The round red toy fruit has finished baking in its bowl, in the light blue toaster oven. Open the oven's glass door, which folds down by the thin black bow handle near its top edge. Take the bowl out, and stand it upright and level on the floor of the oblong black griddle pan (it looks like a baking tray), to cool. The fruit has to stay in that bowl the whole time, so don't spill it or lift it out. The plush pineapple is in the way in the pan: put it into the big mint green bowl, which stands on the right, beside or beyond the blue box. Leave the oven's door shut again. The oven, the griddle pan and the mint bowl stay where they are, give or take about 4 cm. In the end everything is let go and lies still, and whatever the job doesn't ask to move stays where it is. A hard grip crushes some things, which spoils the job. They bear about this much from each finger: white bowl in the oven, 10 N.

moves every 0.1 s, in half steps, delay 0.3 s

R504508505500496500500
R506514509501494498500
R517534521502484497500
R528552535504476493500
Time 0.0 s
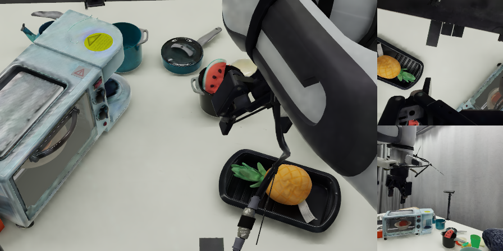C550 R519638369474596499407474475088e540566250

R537570546505470492500
R541580551505466492500
R537576550505466492500
R537576550505464492500
R538576551505462492500
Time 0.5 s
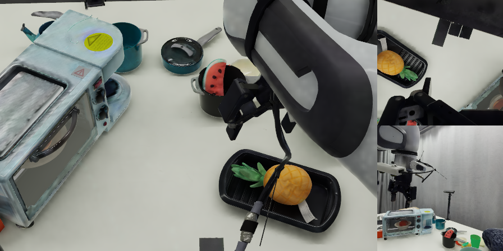C550 R523646374478597498409478464088e540564256

R537570550505464492500
R538572551505464492500
R539572554507462490500
R537566550505464492500
R537568553505464492500
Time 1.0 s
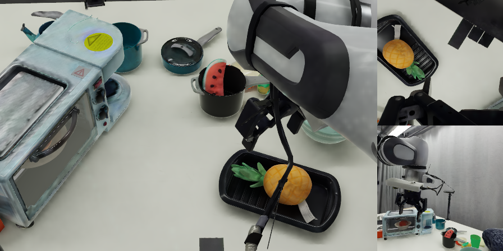C550 R530660382483598496418484445088e540561270

R539570557507462490500
R538564556507464490500
R539568557507464490500
R540570559507462490500
R539566557505464492500
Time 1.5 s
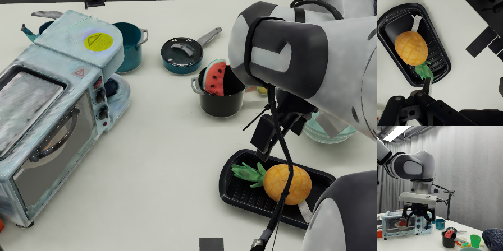C550 R536674390489599496431490428088e539559283

R541566555504466491500
R539560554504468491500
R534552551505472492500
R528544545504474493500
R520528535503482495500
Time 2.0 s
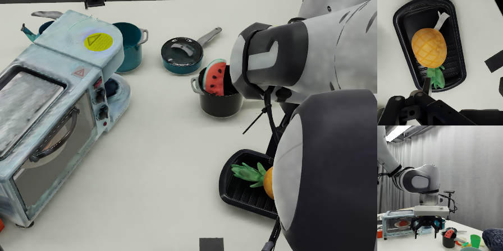C550 R542685397494600497445495416088e537560296

R516522530503484495500
R516518527504486498500
R514516526504488498500
R514514523504490498500
R512514522504490498500
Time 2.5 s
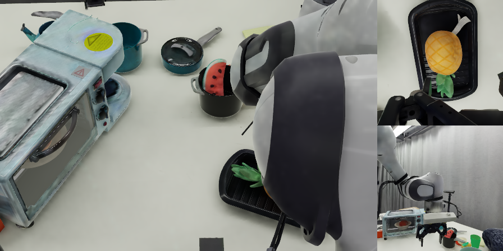C550 R546693402498600498456497410088e536561305

R512514522504490498500
R512514522504490498500
R511510519503492499500
R508506517503494499500
R507502514
